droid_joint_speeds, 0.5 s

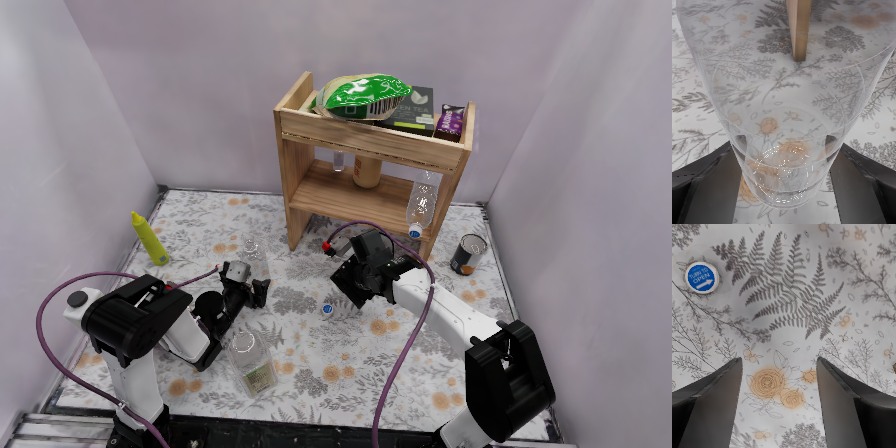R joints 31 92 68 -32 -2 -20, 337 -111 113, 46 31 -83, 75 -64 18, 52. L joints -23 110 19 86 -3 0, 382 157 69, 94 -33 -7, -33 -94 0, 54. Camera -110 -50 866, 66 1 -75, 4 -100 3

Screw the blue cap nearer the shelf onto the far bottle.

[0.09, 0.43, 0.46, -0.47, -0.08, -0.32, 0.39, -0.03, -0.56, 0.01, -0.65, 0.02, 0.24, 0.84]
